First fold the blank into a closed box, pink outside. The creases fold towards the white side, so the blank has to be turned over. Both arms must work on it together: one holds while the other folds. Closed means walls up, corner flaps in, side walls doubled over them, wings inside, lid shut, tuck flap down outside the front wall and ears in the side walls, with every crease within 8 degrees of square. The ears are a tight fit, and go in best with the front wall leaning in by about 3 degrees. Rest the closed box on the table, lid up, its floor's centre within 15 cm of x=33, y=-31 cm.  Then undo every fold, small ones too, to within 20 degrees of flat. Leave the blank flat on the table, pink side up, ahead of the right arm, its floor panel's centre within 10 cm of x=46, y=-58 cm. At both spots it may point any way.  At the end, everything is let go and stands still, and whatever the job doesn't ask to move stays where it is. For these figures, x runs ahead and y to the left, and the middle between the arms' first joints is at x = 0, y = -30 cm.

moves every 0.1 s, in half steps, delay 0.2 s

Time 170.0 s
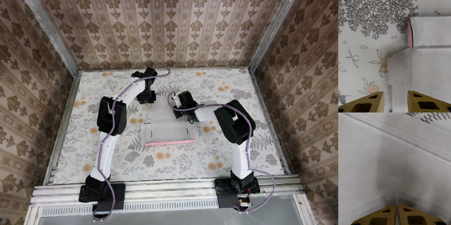C560 R512735392464574556584501554000 L470729394503599511600496506016

R518550473484500488500 L507490428479506474500
R518550473484500488500 L508488446486504479500
R518550473483500490500 L510500470492504484505
R516550472483500490500 L509512484496502489505
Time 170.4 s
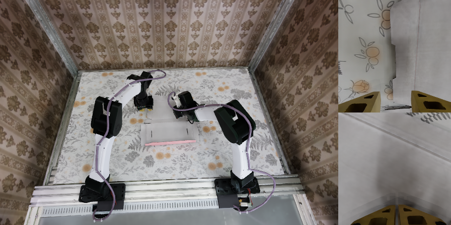C560 R512735392464574556584501554000 L470729385511599501599489506022

R518550473484500488500 L507520490499502492500
R518550473483500490500 L508514496500502493506
R518550473483500490500 L508508499502502494506
R518550473484500488500 L509502502503502492500
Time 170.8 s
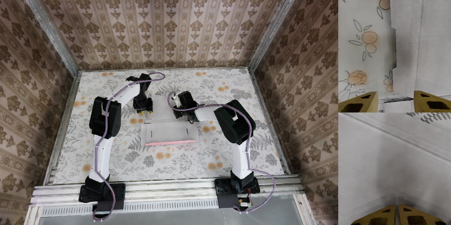C560 R512735392464574556584501554000 L470731382514599498599486506029

R518550473484500488500 L508502499502502494500
R518550473483500490500 L507502498500502493500
R518550473483500490500 L507500498500502493500
R518550473483500490500 L507504498
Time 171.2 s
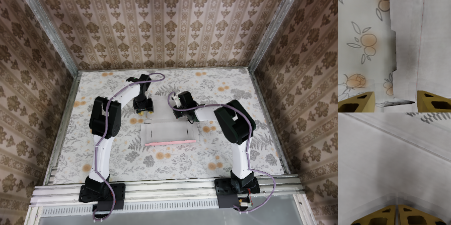C560 R512735392464574556584501554000 L470732383514599498599486506032

R518550473484500488500 L504508501
R518550473484500488500 L503510502
R518550473483500490500 L502510504
R518550473483500490500 L502514504
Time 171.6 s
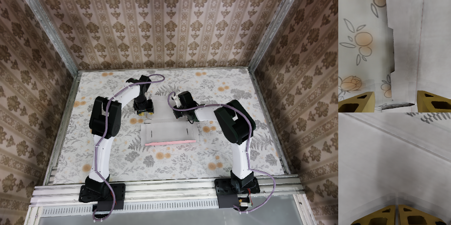C560 R512735392464574556584501554000 L471733382516599498599484505032

R518550473483500490500 L502516501
R518550473483500490500 L502514501
R518550473484500488500 L500512500
R516550472484500488500 L502508501
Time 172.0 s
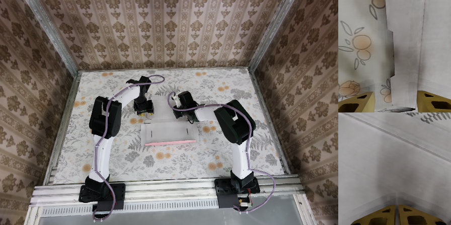C560 R512735392464574556584501554000 L471735382517599498598483505032

R518550473483500490500 L500508500
R518550473483500490500 L500508497
R518550473483500490500 L500508497
R518550473483500490500 L500508497
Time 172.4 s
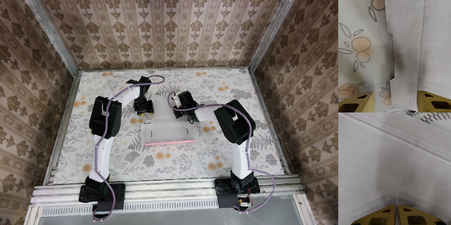C560 R512735392464574556584501554000 L471735382517599499598483505032

R518550473484500488500 L498506499
R516550472483500490500 L498506499
R518550473483500490500 L498506499
R518550473483500490500 L500506497
R518550473484500488500 L500506497
R518550473483500490500 L501504498
R518550473483500490500
R518550473483500490500
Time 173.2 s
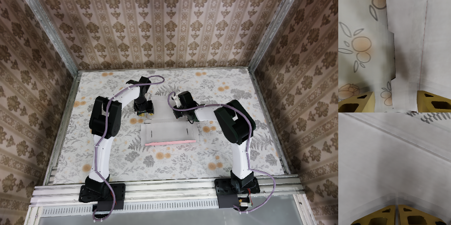C560 R512735392464574556584501554000 L471735382517598499598483505032

R518550473483500490500 L503506500
R518550473484500488500 L504508501
R518550473484500488500 L504508501
R518550473483500490500 L504508501
R518550473483500490500 L504508498
R518550473483500490500 L504508498
R518550473483500490500 L504508498
R518550473484500488500 L504508498
R518550473483500490500 L503508500
R518550473483500490500 L501506498
R516550472483500490500 L500506500
R518550473483500490500 L500506500
R518550473484500488500 L507504500
R516548472483500490500 L513504500
R518550473483500490500 L519504502
R518550473483500490500 L523504502
R518550473484500488500 L527504501
R518550473483500490500 L528504499
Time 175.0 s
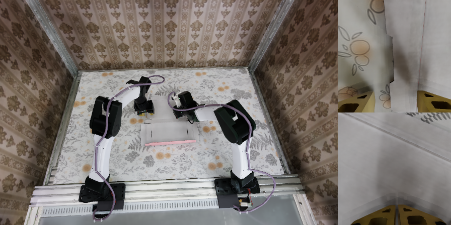C560 R512735392464574556584501554000 L472735383517598499598483505032

R518550473483500490500 L522504497
R516550472483500490500 L515504496
R518550473483500490500 L511498496
R518550473483500490500 L510492497500498497500
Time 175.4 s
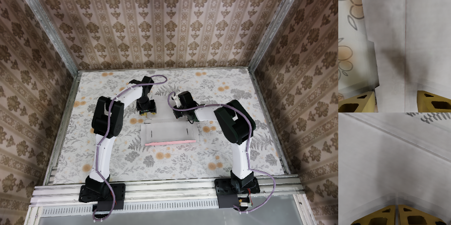C560 R512735392464574556584501554000 L474735384518598500598483505032

R518550473483500490500 L511486496498498496500
R516550472483500490500 L511480496498498493500
R516550472483500490500 L512476497499498492500
R518550473483500490500 L512472497499498492500
R518550473483500490500 L512466497499500492500
R516550472483500490500 L512462497500500490500
R518550473483500490500 L512462497500500490500
R518550473484500488500 L512464497499500492500
R518550473483500490500 L512464497499500492500
R518550473483500490500 L512464497500500493500
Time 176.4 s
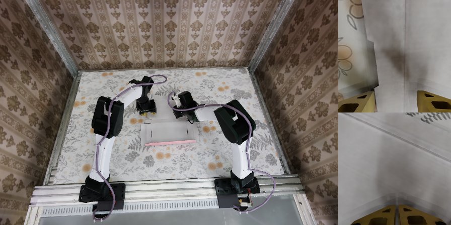C560 R512735392464574556584501554000 L474735384518598499598482505032

R518550473483500490500 L512466497500500493500
R518550473483500490500 L512468497500500493500
R516550472483500490500 L512468497500500493500
R518550473483500490500 L511472498500500493500
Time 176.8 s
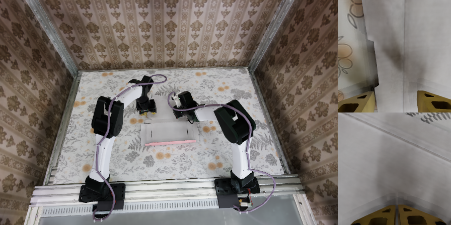C560 R512735392464574556584501554000 L474735383519598499598481505032

R518550473483500490500 L511476498502500494500
R518550473483500490500 L510480500504500495500
R518550473484500488500 L506482502
R518550473483500490500 L502488504
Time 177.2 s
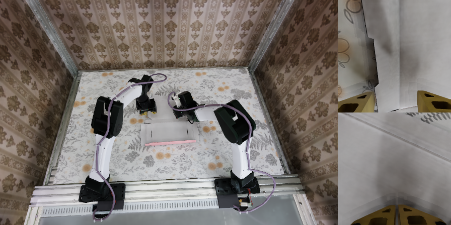C560 R512735392464574556584501554000 L476732383522598497597478506033

R518550473483500490500 L495496504
R518550473483500490500 L492502504504498505500
R518550473483500490500 L489506504504498505500
R518550473483500490500 L489506504
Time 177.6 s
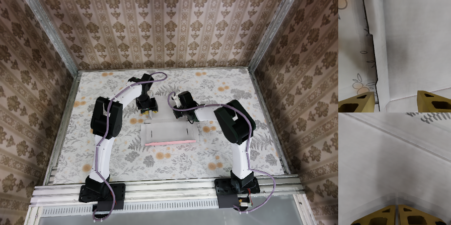C560 R512735392464574556584501554000 L477730383524597498597476505033

R516550472483500490500 L489508504
R518550473483500490500 L490508503
R518550473483500490500 L492508501
R518550473483500490500 L494506501
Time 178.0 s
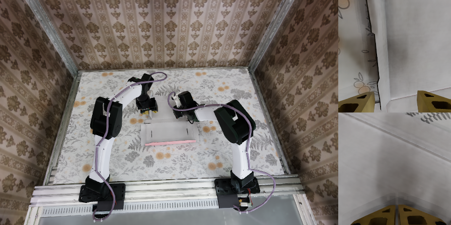C560 R512735392464574556584501554000 L477730382523597499597477505033

R518550473483500490500 L496502502
R518550473483500490500 L499500502
R518550473483500490500
R516550472483500490500
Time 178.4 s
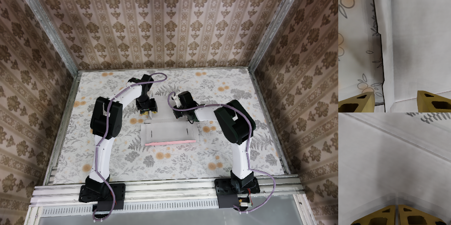C560 R512735392464574556584501554000 L476731383522598499597478505033

R518550473483500490500 L502504501
R518550473483500490500 L504508501
R518550473483500490500 L506514502498502499500
R518550473483500490500 L507518500
R516550472483500490500 L511522498497502508500
R518550473483500490500 L514526498496502512500
R518550473483500490500 L518526499495502524500
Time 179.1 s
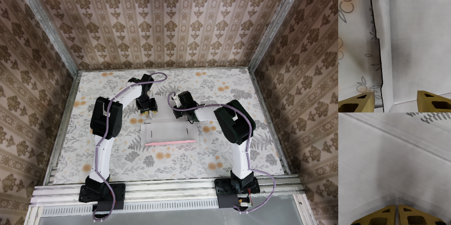C560 R512735392464574556584501554000 L476731383522597500597478505033

R518550473483500490500 L522526501493502532500
R518550473484500488500 L512534494490500530500
R516550472483500490500 L490546480484498531500
R518550473483500490500 L471550473482496534500
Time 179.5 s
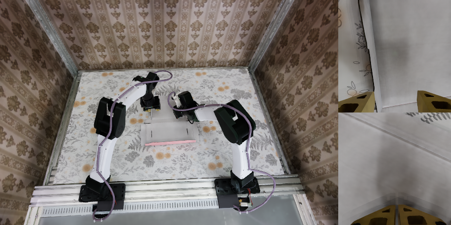C560 R512735392464574556584501554000 L482728387515599506599485502033

R518550473483500490500 L467548477483496535500
R518550473483500490500 L469544481485498536500
R518550473483500490500 L478542479485500529494
R518550473483500490500 L484542481486500522494
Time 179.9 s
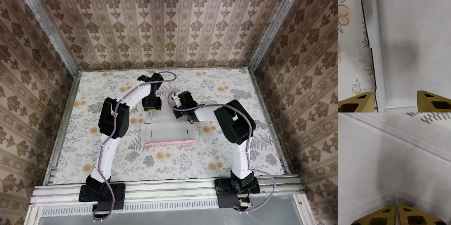C560 R512735392464574556584501554000 L479730386503600504600497505033

R516550472483500490500 L486540479485500516500
R518550473483500490500 L488540483485500514500
R518550473483500490500 L492540484486500512500
R518550473483500490500 L492540484486500509500
